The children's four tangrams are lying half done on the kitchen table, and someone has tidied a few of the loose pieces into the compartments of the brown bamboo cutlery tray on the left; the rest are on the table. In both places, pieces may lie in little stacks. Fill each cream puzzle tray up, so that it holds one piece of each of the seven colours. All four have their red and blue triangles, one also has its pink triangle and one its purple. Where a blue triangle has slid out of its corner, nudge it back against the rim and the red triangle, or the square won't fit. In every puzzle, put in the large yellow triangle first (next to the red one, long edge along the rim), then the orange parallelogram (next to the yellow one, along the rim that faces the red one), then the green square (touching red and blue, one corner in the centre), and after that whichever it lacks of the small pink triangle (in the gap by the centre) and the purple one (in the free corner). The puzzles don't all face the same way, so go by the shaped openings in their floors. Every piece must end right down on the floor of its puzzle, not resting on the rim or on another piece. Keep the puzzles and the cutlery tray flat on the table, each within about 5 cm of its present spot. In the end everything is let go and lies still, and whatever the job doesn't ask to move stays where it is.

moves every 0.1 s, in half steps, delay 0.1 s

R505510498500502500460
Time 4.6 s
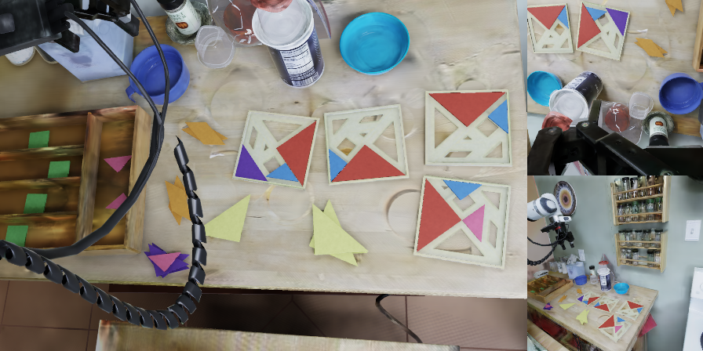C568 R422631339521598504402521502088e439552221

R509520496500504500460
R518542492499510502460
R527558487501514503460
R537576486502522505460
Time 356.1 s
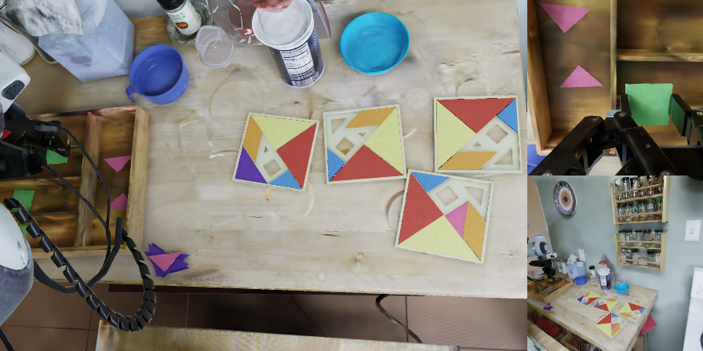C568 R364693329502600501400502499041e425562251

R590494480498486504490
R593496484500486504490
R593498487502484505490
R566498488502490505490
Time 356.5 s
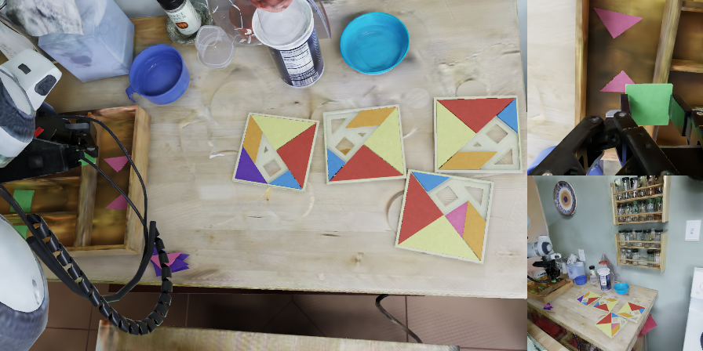C568 R378693328503600499400503491041e430559247

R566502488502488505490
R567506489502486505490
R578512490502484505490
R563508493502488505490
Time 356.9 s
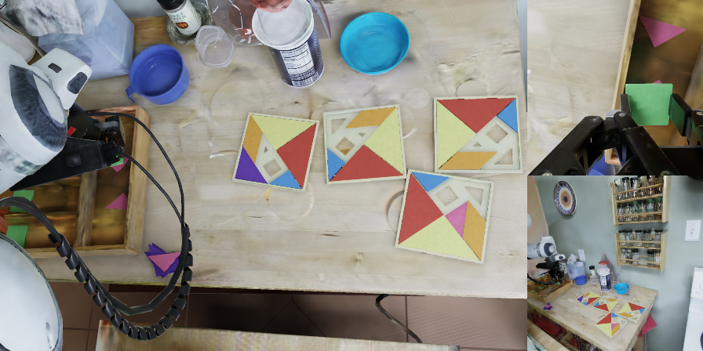C568 R390694326503600499401503483041e433557244

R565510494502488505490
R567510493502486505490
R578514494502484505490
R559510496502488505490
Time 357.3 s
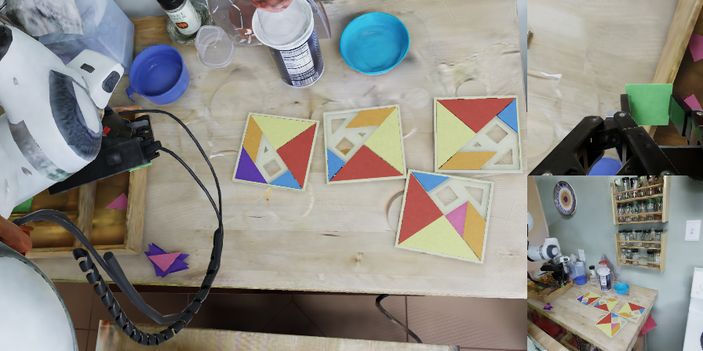C568 R402697325503600499403502476041e436556243

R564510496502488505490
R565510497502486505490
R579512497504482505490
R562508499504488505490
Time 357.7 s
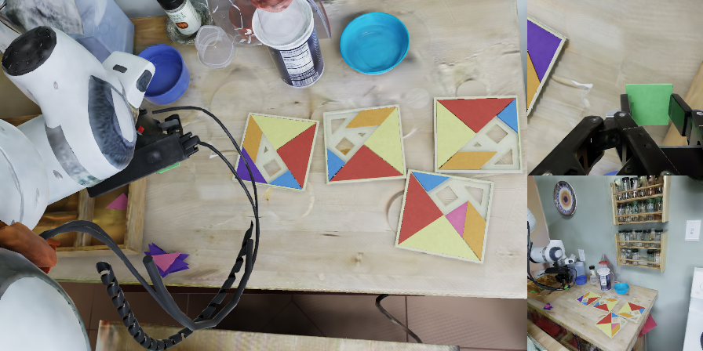C568 R413699325502600498405502468041e438556242

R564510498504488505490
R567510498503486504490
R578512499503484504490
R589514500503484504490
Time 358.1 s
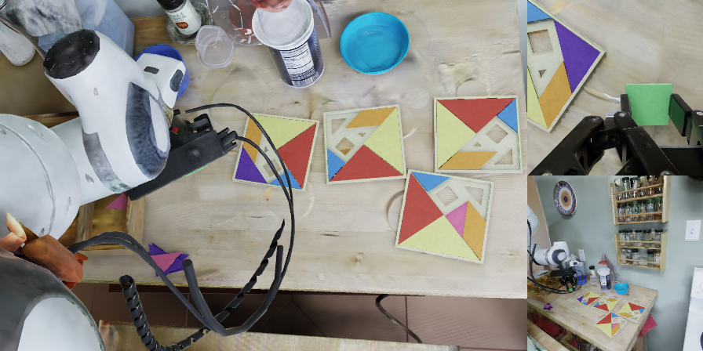C568 R424702324502600498408501461041e441556242

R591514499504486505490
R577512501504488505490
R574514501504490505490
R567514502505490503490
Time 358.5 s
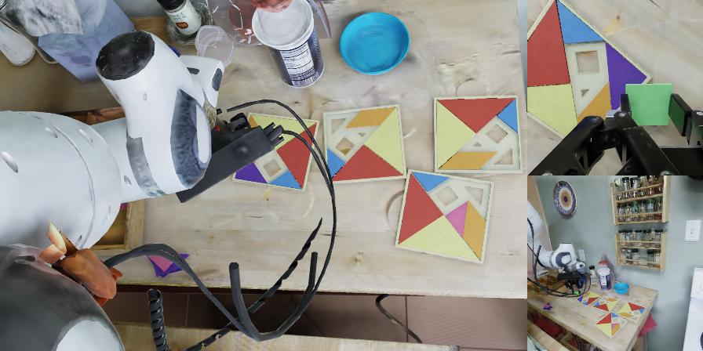C568 R438704323502600498411501454041e443556242

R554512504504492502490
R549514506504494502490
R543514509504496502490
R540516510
